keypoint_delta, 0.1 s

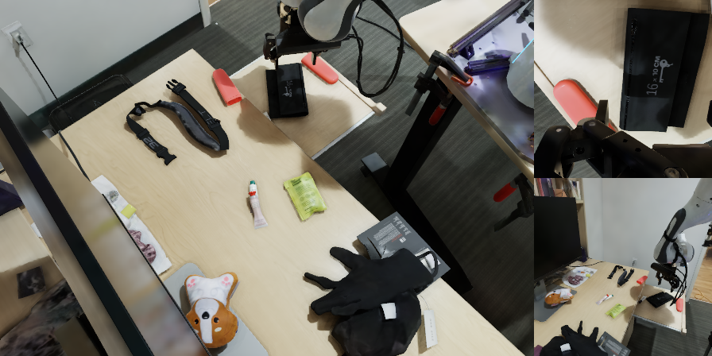R 65 795 714, 2 100 1, -99 2 -15, 88. Camera 832, 0 89 45, 100 0 0

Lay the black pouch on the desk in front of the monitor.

R493511505500501491498499502
